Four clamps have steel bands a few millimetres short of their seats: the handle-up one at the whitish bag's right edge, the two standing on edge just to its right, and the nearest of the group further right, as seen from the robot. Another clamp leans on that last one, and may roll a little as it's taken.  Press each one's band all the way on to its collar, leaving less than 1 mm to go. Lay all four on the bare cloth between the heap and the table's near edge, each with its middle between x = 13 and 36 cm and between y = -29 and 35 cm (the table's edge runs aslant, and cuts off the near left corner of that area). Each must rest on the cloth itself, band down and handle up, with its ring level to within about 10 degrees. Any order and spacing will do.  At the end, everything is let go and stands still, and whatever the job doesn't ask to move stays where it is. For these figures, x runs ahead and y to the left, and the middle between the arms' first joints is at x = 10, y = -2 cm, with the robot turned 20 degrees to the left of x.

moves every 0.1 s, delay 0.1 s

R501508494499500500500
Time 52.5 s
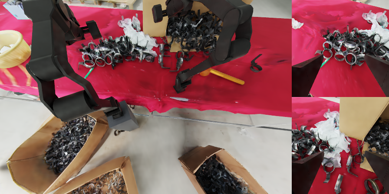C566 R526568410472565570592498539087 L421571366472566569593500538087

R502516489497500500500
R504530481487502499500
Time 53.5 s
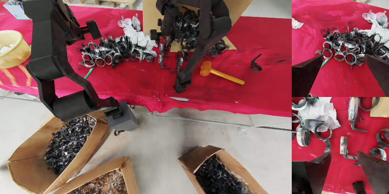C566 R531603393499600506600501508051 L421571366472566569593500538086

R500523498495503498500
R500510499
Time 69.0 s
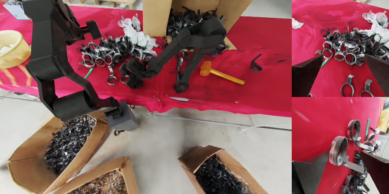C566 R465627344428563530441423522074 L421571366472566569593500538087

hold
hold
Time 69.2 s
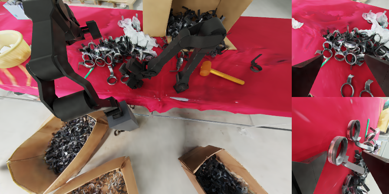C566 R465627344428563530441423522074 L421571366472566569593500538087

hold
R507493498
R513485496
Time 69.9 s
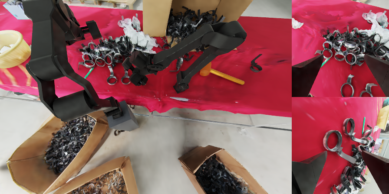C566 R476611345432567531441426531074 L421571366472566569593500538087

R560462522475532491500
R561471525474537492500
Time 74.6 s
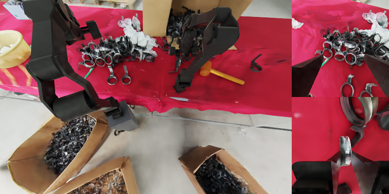C566 R564623381501600498600499493016 L421571366472566569593500538087

R483499496
R485494499
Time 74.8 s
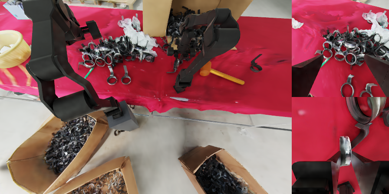C566 R560623379501600498600499493016 L421571366472566569593500538087

R487488501
R484473503501496500490
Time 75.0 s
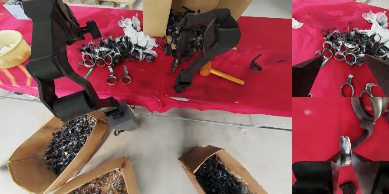C566 R558621380501600499600499493016 L421571366472566569593500538087

R482462503503493500490
R469453499511499504490
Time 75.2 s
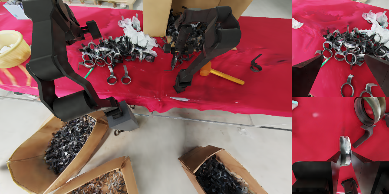C566 R554615380501600499600499496016 L421571366472566569593500538087

R458450494518508508490
R445457487521514517494
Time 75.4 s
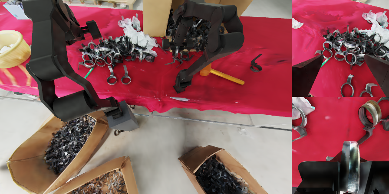C566 R548606380498600508600502496007 L421571366472566569593500538087

R439467481521515524494
R436482472515511531494
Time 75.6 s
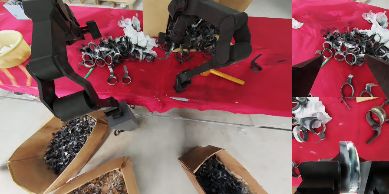C566 R536598377487596524598516488007 L421571366472566569593500538087

R435492467509508536494
R439506462501503535494
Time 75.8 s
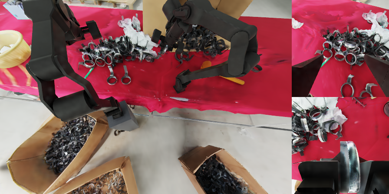C566 R523595372469588535591538483006 L421571366472566569593500538087

R440516458496498533494
R448529458492496527494
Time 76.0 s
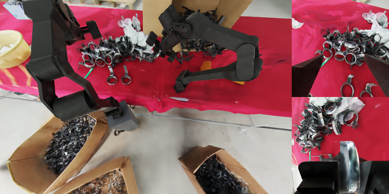C566 R511597364450578536579559482006 L421571366472566569593500538087

R454538458491493523494
R466547466493492514494
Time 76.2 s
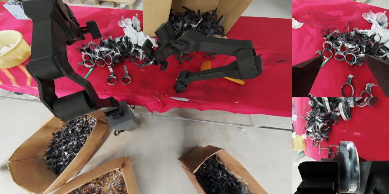C566 R498605353432568529565573480006 L421571366472566569593500538087

R475553471496491507494
R486546482498493502494
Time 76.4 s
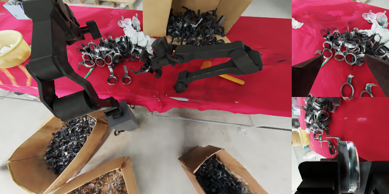C566 R493615348427564522562577482006 L421571366472566569593500538087

R494538490499496501494
R498524498
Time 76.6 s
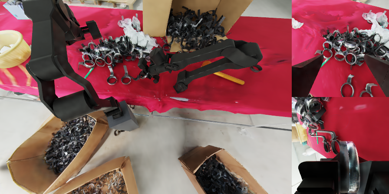C566 R492621346426564520562577484006 L421571366472566569593500538087

R500515499
R500506500
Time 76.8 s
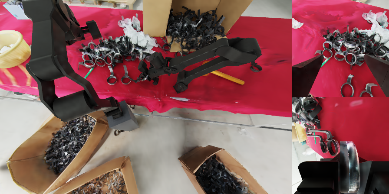C566 R491626345425563520561577484006 L421571366472566569593500538087

R500503500
hold
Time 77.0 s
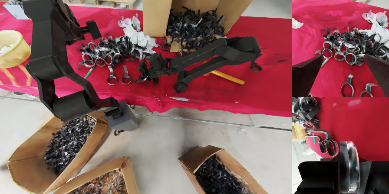C566 R491627345425564520561577484006 L421571366472566569593500538087

hold
hold
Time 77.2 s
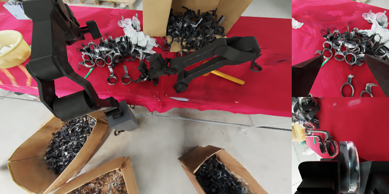C566 R491627345425564520561577484006 L421571366472566569593500538087

R500500500500500500533
R500500499500500500533
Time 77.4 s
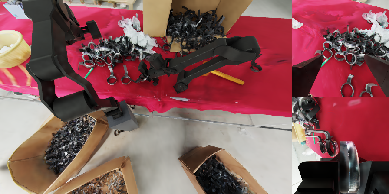C566 R491627345425564520561577484009 L421571366472566569593500538087

R501500500500500500540
R501500500500500500528
